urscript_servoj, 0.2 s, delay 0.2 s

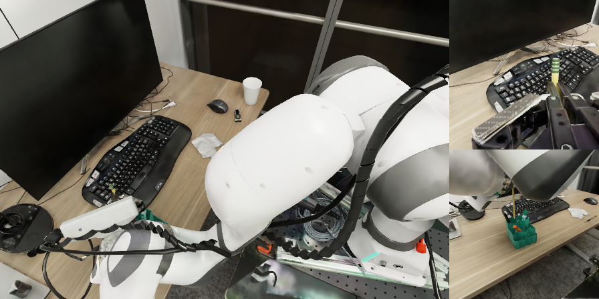R joints 44 37 -4 -101 -84 113 -48, 662 278 234, 75 -58 -31, -60 -80 4, 6. Camera 257 453 831, 29 -57 -77, -89 -45 0
servoj([0.7680, 0.6383, -0.0758, -1.7596, -1.4616, 1.9691, -0.8462])
rq_move(238)

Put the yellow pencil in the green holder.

servoj([0.7860, 0.6119, -0.0908, -1.8027, -1.5400, 1.9857, -0.7772])
rq_move(254)
